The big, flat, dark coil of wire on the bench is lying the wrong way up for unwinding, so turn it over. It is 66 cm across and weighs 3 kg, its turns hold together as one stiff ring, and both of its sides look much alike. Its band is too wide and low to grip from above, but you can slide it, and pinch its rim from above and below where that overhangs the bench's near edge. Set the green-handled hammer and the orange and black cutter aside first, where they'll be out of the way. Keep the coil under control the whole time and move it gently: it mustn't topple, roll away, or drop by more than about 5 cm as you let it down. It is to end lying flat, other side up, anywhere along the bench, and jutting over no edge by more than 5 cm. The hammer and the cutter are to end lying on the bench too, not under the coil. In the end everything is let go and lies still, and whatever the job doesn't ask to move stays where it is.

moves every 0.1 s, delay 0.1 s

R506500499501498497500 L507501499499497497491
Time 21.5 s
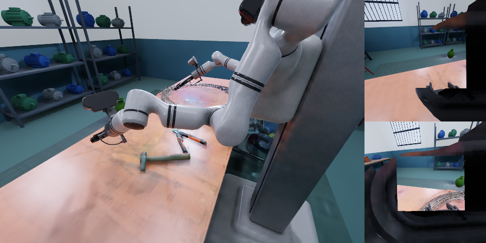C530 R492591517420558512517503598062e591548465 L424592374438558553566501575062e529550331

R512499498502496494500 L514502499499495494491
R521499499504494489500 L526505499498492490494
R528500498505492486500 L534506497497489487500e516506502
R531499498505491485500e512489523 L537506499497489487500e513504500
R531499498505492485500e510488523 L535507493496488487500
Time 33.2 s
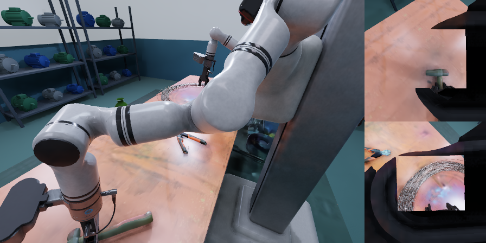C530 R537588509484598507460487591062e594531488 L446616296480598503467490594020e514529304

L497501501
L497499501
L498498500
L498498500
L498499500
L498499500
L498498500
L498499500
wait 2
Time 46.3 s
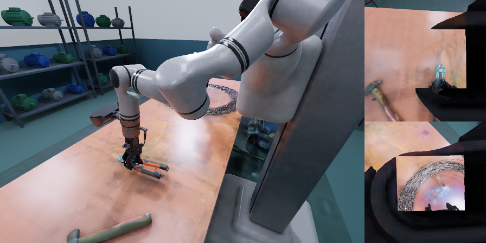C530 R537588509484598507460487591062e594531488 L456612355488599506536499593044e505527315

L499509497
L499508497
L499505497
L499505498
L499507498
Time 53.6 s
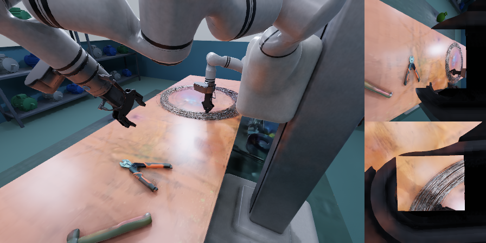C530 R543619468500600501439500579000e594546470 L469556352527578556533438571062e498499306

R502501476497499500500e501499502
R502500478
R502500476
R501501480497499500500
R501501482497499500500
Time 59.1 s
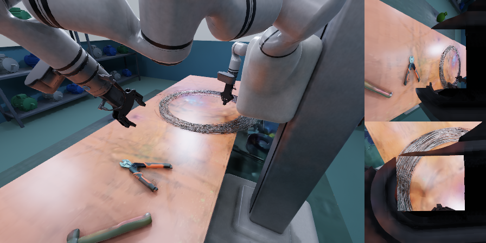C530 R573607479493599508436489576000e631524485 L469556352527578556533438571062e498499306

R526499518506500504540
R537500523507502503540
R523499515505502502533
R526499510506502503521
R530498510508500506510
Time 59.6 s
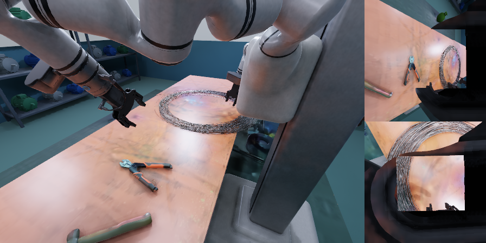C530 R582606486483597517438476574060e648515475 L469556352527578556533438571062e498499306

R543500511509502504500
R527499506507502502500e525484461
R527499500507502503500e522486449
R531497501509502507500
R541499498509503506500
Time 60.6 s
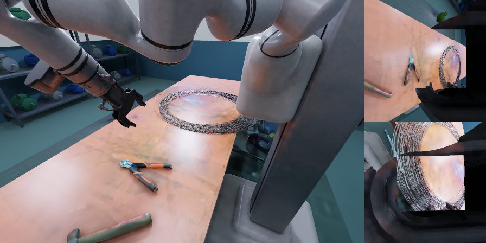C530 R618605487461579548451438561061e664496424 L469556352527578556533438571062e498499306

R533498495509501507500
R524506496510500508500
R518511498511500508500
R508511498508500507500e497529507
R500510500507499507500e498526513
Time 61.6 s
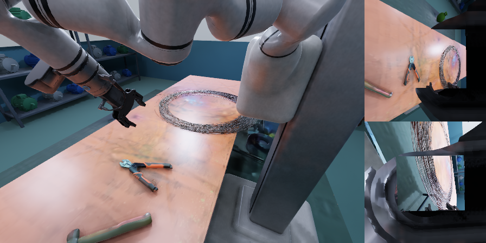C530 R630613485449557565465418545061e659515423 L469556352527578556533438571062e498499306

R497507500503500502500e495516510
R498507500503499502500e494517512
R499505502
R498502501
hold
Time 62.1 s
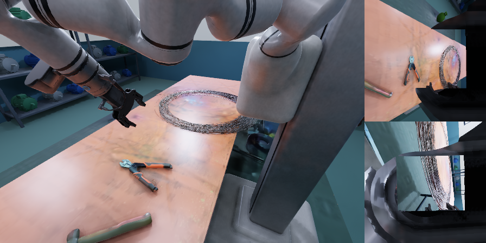C530 R629616485448553567467415542061e656522426 L469556352527578556533438571062e498499306

hold
hold
R497502501501500501500
R492504501503500503500
R484507503505500505500
R479508504506500506500
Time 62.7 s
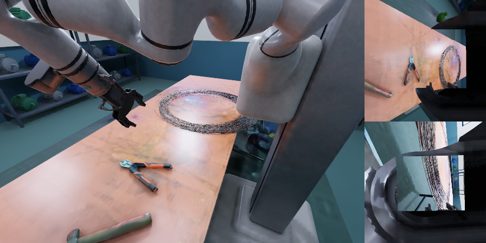C530 R627618486447549569469413538061e653526427 L469556352527578556533438571062e498499306

R483505503504500504500
R486502502
R490501502501500501500
R493501501
R491501501
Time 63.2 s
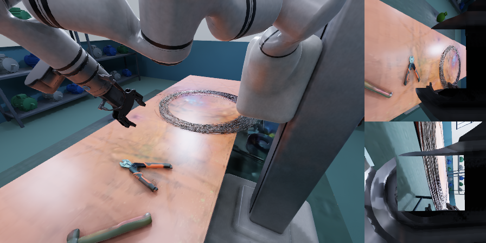C530 R620619487444544571473410534061e648533428 L469556352527578556533438571062e498499306

R496500500
R497501499
R493501500
R493501500
R491501499
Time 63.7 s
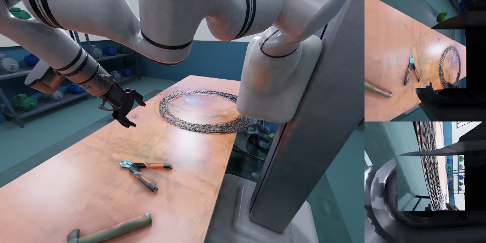C530 R618619488445543572473410534061e649532427 L469556352527578556533438571062e498499306

R489501498
R489501498
R492502497
R494502496
R494502496499498500460
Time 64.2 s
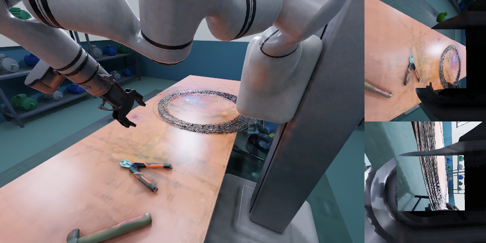C530 R617618489446543572473410534061e649531426 L469556352527578556533438571062e498499306

R494502496499498500460
R494502496499498501460
R494502496499498501470
R493500497500499501479
R494501497500499501479
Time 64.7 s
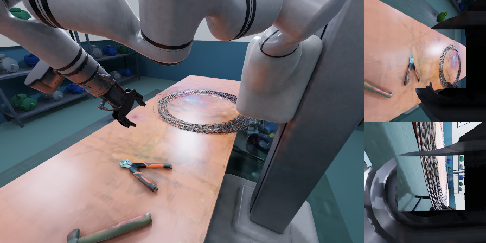C530 R617619488446544572473410534022e649531426 L469556352527578556533438571062e498499306

R496501497499499501479
R497501498e502498504
R497500498
hold
hold
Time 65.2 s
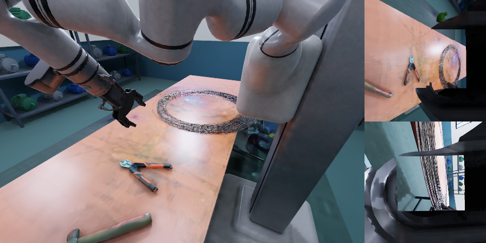C530 R615619488445544571474410535022e650531427 L469556352527578556533438571062e498499306

hold
hold
R502497500501499499490
R504493502
R506486506503499500490
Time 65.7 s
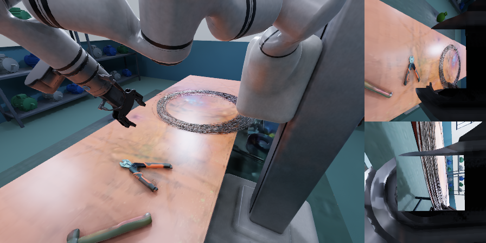C530 R615618487443544569472410534022e651530427 L469556352527578556533438571062e498499306

R508478511505500501490
R508472517507500502490
R508468521508500502490
R508466525509500502490
R508464527509499502482
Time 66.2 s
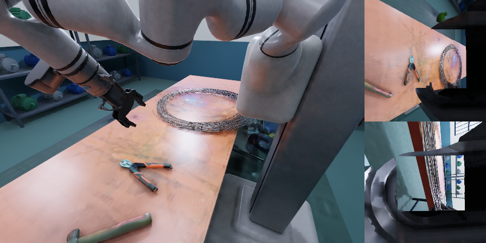C530 R615610491440539569472408528018e654526429 L469556352527578556533438571062e498499306

R508462530509498502483
R508460532510498502484
R507459535510498502485
R506458538510497503486
R505457543511496504487
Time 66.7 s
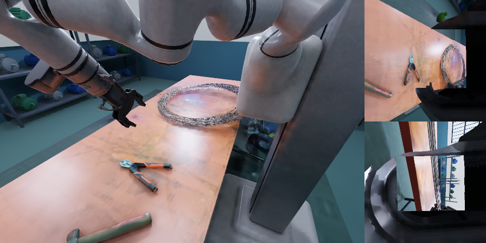C530 R616596502433532568471406516013e658521436 L469556352527578556533438571062e498499306

R505457545511495504488
R503455545511495504489
R502453544511495505490
R500451544509495503490
R499451545507496500491
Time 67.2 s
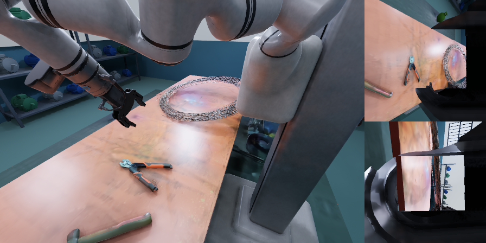C530 R616583519425524561471404503010e659518448 L469556352527578556533438571062e498499306

R502463532506499501491
R505477519505502502491
R503484510503502503491
R502483510503502504491
R502483509504502504491
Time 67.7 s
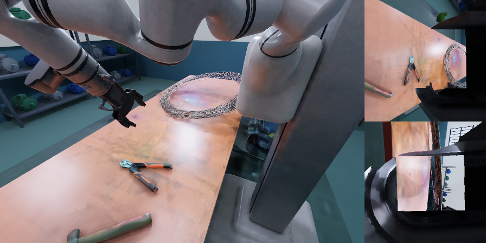C530 R616578525423525559469405501010e660514453 L469556352527578556533438571062e498499306

R502483509504502503491
R502486509503502503491
R503491506
R502496504
R500497502
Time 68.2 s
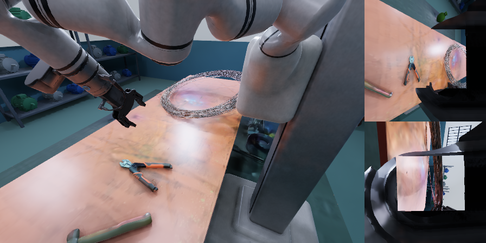C530 R616574527424521561472404498010e660513453 L469556352527578556533438571062e498499306

R500498502
R500498501
hold
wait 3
R498495504500499499492
R496491507501498498492
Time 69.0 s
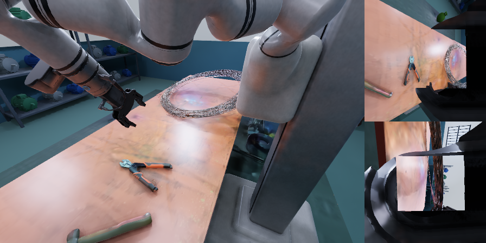C530 R616573528424521561472404498010e660512454 L469556352527578556533438571062e498499306

R492484514501497497492
R489480517501496495492
R486475521502495494492
R484473522503494494492
R481471523503494494492
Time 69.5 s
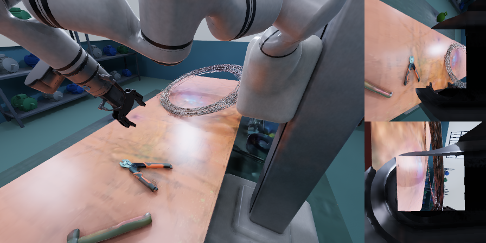C530 R610561537421524556466406492010e662500459 L469556352527578556533438571062e498499306

R479469524503493493492
R477467523504493493492
R476468522505493493492
R475468521505493493492
R474469521505493492492
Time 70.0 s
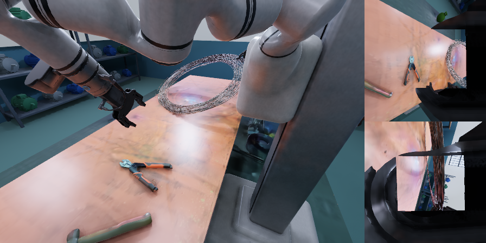C530 R598543548417528548459411481009e658485469 L469556352527578556533438571062e498499306

R472468519505493492492
R471468518505493492492
R470469516506494493492
R469469515506494493492e484476511
R469469513505494492492
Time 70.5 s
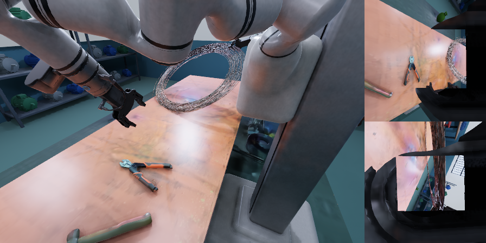C530 R582526556415533541453418469009e650471476 L469556352527578556533438571062e498499306

R468469512506494492492
R467470510506494492492
R467470509506495492492
R466470507507495492492
R466470505507495492492
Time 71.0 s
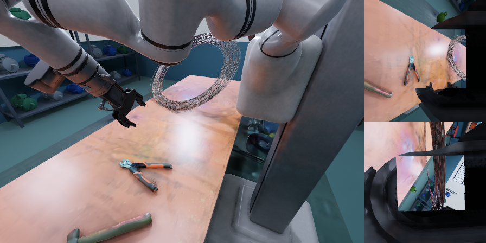C530 R565509559415540534448426457009e639458480 L469556352527578556533438571062e498499306

R466470502507495492492
R466470500508495492492
R466471498509495493493
R467472497509495493493e475481496
R468473496508496493493
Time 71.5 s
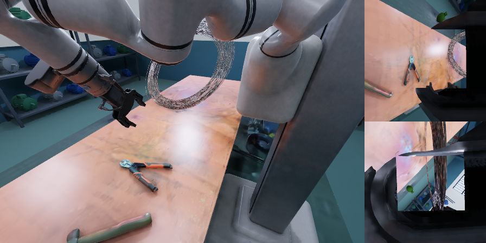C530 R545493555415545528448438442009e626447480 L469556352527578556533438571062e498499306

R470476496508497493493
R471477495509497493492
R467474490511496494492e472480487
R470475488511496495493e470478483
R471474486510496496493
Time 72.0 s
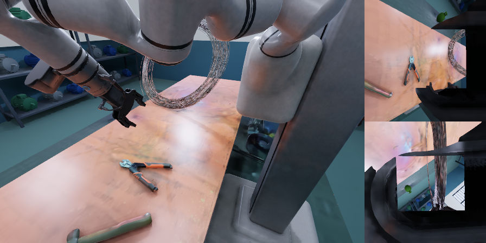C530 R529482547418551525448450431008e616440476 L469556352527578556533438571062e498499306

R478480490508497497493
R483483492508498497493
R482482488509498497493
R484483489509499497493
R485484487509499498493
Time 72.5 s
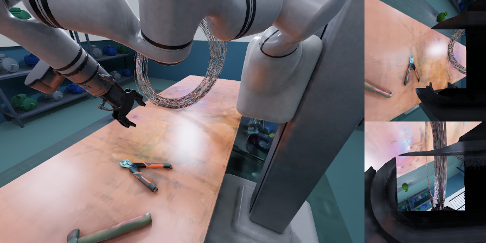C530 R517474536418553523452460422008e609434469 L469556352527578556533438571062e498499306

R486485485510499498493
R488486486509499498493
R490487483509499498493
R492488481510500498493
R493488482510500498493
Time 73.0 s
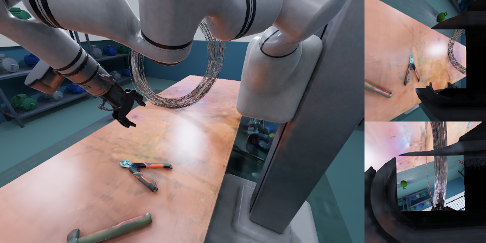C530 R509469523418552525455471415008e607429459 L469556352527578556533438571062e498499306

R495490484509500499493
R498492487508500499493e507497483
R499492490507500499493
R500493496506501499493
R501495500506502500493
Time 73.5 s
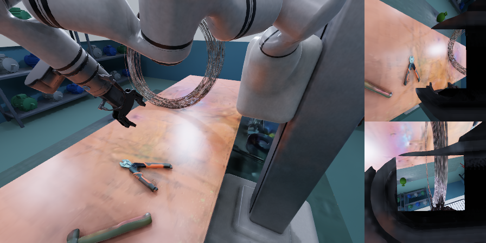C530 R506466510418552525459479411008e609427450 L469556352527578556533438571062e498499306

R502495502506503500493
R503495503505502500493
R503496505505502500493
R503496507504503500493
R504496506504503500493
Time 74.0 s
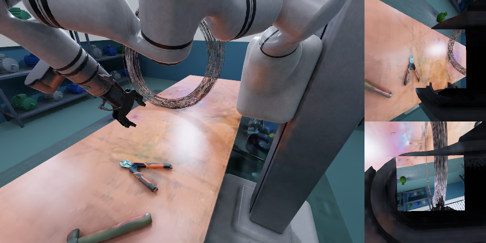C530 R505466506418551527459482410008e610427445 L469556352527578556533438571062e498499306

R504496505505502500493
R503496506504502500493
R504496510504503500493
R504496513503503501493
R504496514503503501493
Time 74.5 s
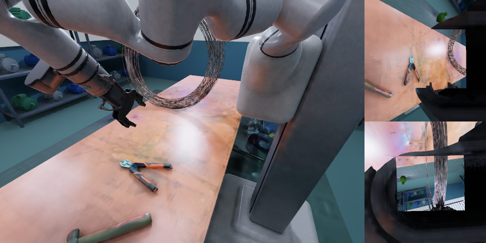C530 R505465503418551527460484410008e610427443 L469556352527578556533438571062e498499306

R504496514503503500493
R504496513503503500493
R503497511503502500493
R502497508
R501496505
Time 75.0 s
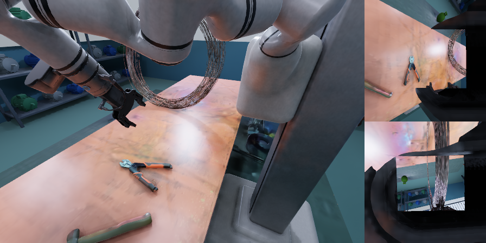C530 R506466506419551529458485410008e610427443 L469556352527578556533438571062e498499306

R500496504
R500497503
R500497503
R500497502
R500497502
R500497502
R499497501
R499497501
R499497501
R499498501
R499498501
R499498501
R500498501
R500498501
R500498501
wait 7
R497499494501498500493
R495499489503496499493
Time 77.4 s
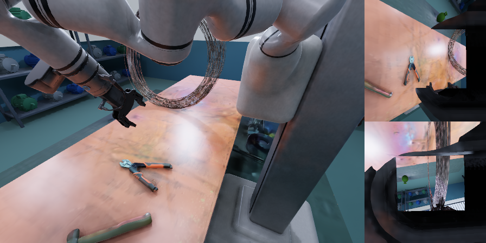C530 R505465506419551529459487410008e611427444 L469556352527578556533438571062e498499306

R491499482505490498493
R489499478505487498493
R491501479504486498493
R493502482504485499493
R496504487503485499493
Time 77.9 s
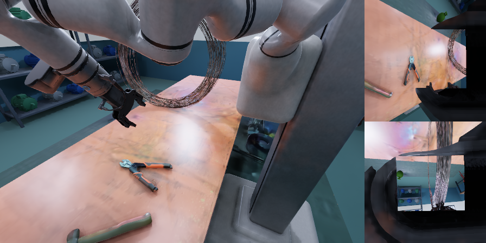C530 R501463497414549517480498402008e612428449 L469556352527578556533438571062e498499306

R498506489502485498493
R499506490501485498493
R501506490501485499493
R503507489501485499493
R504506487501485499493
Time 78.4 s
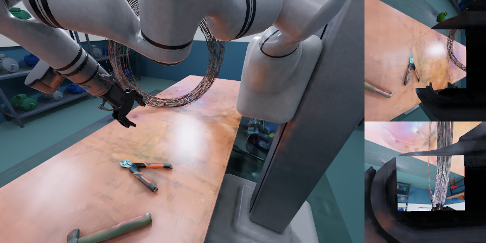C530 R500462493413549497506505400008e612431462 L469556352527578556533438571062e498499306

R505507486502484499493
R507507487501484499493
R510508487500485499493
R511508486500485499493
R513508484501485499493
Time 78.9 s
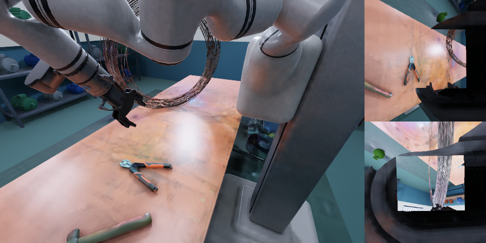C530 R502463489416549478532514406009e609434470 L469556352527578556533438571062e498499306

R513508484500486499492
R511507486499489499493
R510507487499492499493
R510507487499493499493
R511507487499492499492
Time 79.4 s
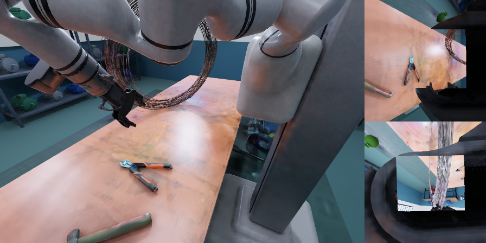C530 R506464485420550467547520414009e605435473 L469556352527578556533438571062e498499306

R511507487498492499492
R510507487498493499492
R509506487498494499492
R508506489498495498492
R507506491497497498493
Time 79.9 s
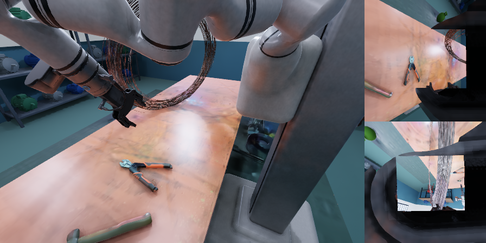C530 R508464484421550463552522417009e604436474 L469556352527578556533438571062e498499306

R505505491497497498493
R505505491497497498493
R505506491497497498493
R506505491497498498493
R505505494
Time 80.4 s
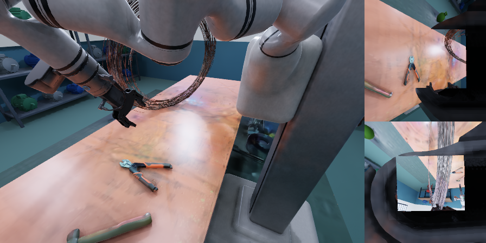C530 R509464482422549461553520418008e604436474 L469556352527578556533438571062e498499306

R503504497
R502504499
R502504499
R501503499
R501503500
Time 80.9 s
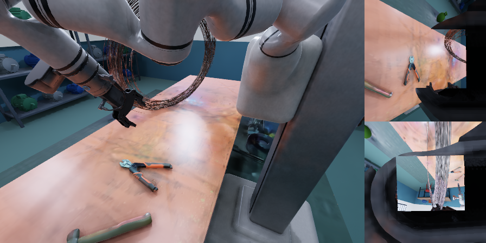C530 R509464481422549460554519418008e605436474 L469556352527578556533438571062e498499306

R501503500
R501502500
R501502501
R501502501
R501502501
R500502501
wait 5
R505502498501497501493
R509502495502494501493
R517505491504489502493
R522507489506486503493
R528509490506486504493
